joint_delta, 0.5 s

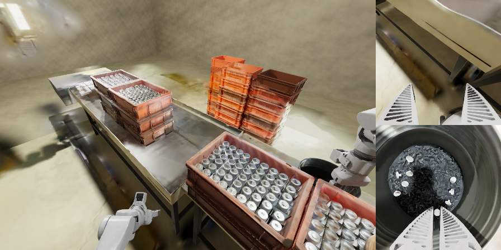R joints 41 -61 -130 -48 88 -65 25, 407 -604 156, -10 -3 -99, -12 -99 4, 13. L joints 67 1 0 -101 0 53 1, 441 242 -47, 50 2 -86, 0 -100 -3, 119. Base. Camera 57 27 799, 81 0 -58, 0 -100 0

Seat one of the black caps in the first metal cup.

R641551391475276517769487 B500500500
